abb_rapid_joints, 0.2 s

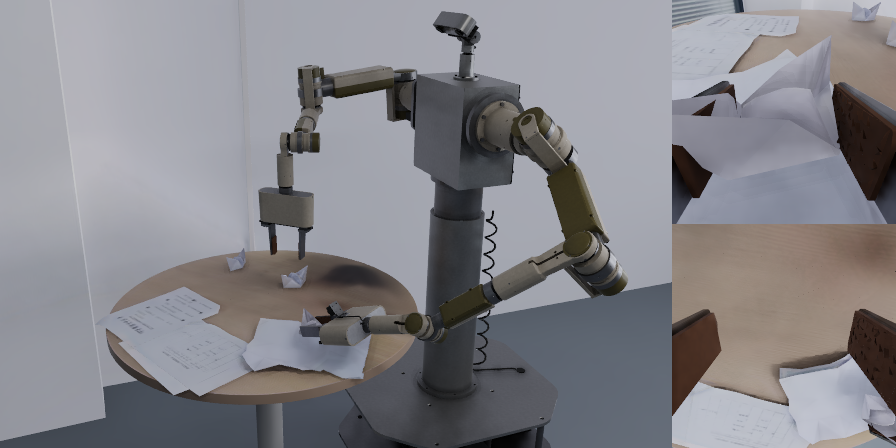R joints -4 100 -57 -94 -88 21, 517 11 163, 0 0 -100, -72 69 0, 76. L joints 46 30 -90 -20 -25 -35, 528 257 65, 51 -79 -33, -84 -54 1, 51. Camera 989 1676 872, -32 -88 -34, -94 34 0
T_ROB_R: MoveAbsJ [-4.4,100.0,-57.1,-94.0,-88.2,20.8], vmax, fine, tool0;
T_ROB_R: g_MoveTo 76.0;
T_ROB_L: MoveAbsJ [45.8,30.5,-89.5,-19.9,-24.6,-34.6], vmax, fine, tool0;
T_ROB_L: g_MoveTo 50.9;

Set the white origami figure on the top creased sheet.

T_ROB_R: g_MoveTo 76.5;
T_ROB_L: MoveAbsJ [45.9,29.6,-89.0,-18.3,-25.4,-36.1], vmax, fine, tool0;
T_ROB_L: g_MoveTo 48.7;
